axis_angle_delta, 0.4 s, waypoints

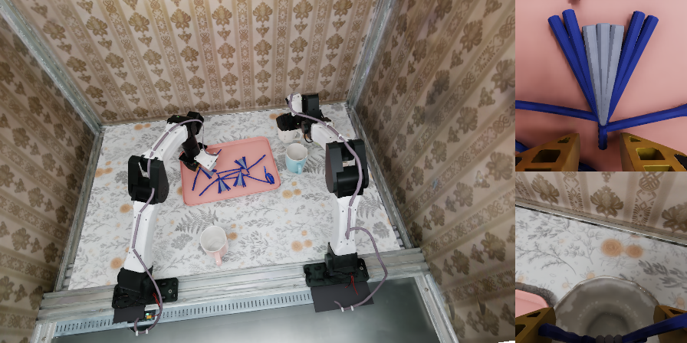R 578 -229 125, 74 32 -59, 36 -93 -4, 63. L 463 144 20, -1 -4 -100, -82 57 -2, 24. Camera -192 -49 961, 54 -4 -84, -10 -100 -2

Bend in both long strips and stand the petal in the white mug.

right position: 0.1 0.0 0.1; rotation: 0.05 -1.00 0.00 0.4; gripper: 5.9
left position: 0.0 0.2 -0.3; rotation: 0.68 0.70 0.22 0.4; gripper: 2.4
